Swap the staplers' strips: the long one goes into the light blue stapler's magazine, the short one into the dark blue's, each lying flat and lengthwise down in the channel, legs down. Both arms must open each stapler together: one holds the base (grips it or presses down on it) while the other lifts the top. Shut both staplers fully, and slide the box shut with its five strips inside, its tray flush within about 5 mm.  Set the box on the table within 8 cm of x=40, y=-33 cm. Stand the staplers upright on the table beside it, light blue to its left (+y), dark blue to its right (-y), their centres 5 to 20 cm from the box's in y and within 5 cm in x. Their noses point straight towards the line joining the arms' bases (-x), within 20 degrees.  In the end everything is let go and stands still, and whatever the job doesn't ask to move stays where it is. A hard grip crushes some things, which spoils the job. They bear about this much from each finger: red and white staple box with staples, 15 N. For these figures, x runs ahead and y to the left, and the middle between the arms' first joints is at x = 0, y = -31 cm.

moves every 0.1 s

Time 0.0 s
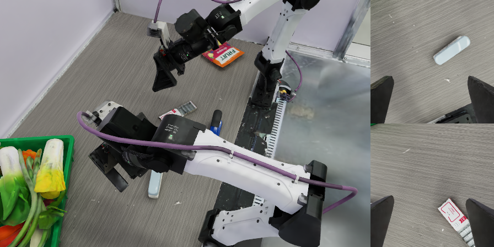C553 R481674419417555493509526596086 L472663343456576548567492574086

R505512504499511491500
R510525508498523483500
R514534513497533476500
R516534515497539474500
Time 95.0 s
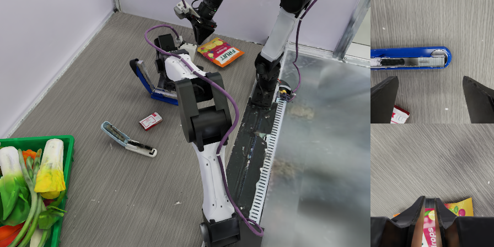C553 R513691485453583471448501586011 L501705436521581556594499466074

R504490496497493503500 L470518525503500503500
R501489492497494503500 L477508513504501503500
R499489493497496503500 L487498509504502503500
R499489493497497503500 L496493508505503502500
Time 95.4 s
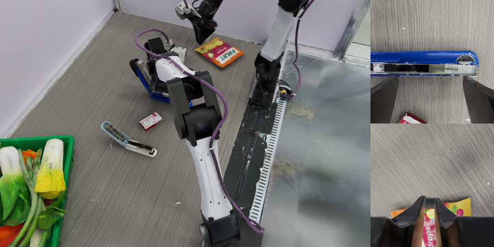C553 R513691485454583469445501583011 L493710439519581555595499469074

R499488494496498503500 L500492509505503502500
R499490495497499503500 L500493508505503502500
R499492497498499502500 L502493509505503502500
R500496497 L501493508504503502500
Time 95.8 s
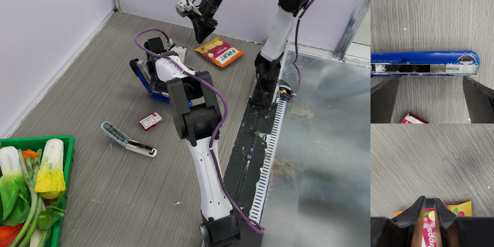C553 R513689484453581465443502582011 L493710439519581555595500468074

R500497499 L500494508504502501500
L500494507504501501500
L500495506503500500500
L500497503
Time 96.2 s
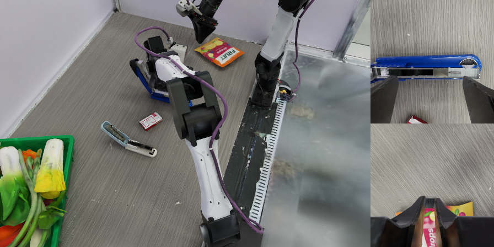C553 R513688484453581465443503582011 L493709441519580558594502466074

hold
hold
hold
hold
L503502502499498500500
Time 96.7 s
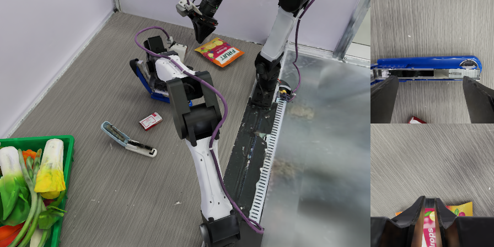C553 R513688484453581465443503582011 L493709441519579558594502466074

L505505504498497500500
L505505504498497500500
L504508504498497500500
L501513501497496500500
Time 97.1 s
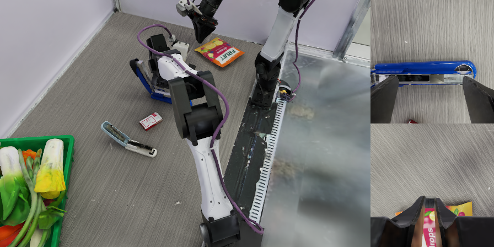C553 R513688484453581465443502582011 L495708442519579559594502466074

L498517499496496500500
L498518497495496500500
L498519496495497500500
L498518495495497501500
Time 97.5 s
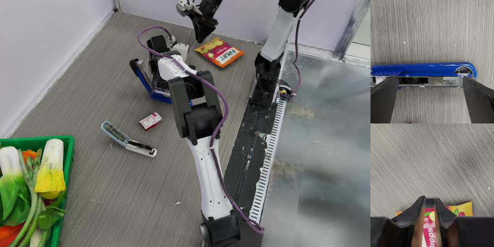C553 R513688484453581465443502582011 L495709442520579558594501467074

L498516495496497501500
L498515495496497501500
L498515495496497501500
L498516494495497501500
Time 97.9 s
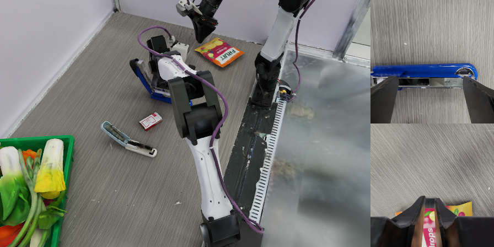C553 R513688484453581465443502582011 L495709443519579559594501467074

L499516494495497501500
L499516494495497501500
L499515494495498500500
L499513494496498500500
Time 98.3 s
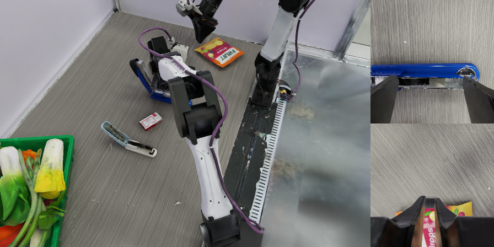C553 R513688484453581465443502582011 L495712442518580557595501468074

L500509495497499500500
L500504496
L500502497
L500502497
L500502497
L500502497
L500502497
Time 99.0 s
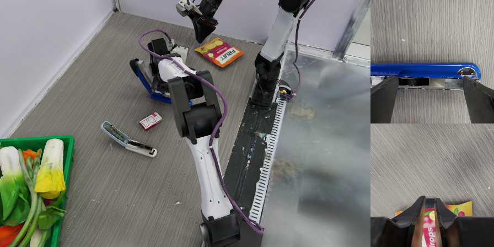C553 R513688484453581465443502582011 L495713442518581557595501469074

L500501497
L500501497
L500501497
L500501497
L500501497
L500501497499500500492
L500501498499500500492
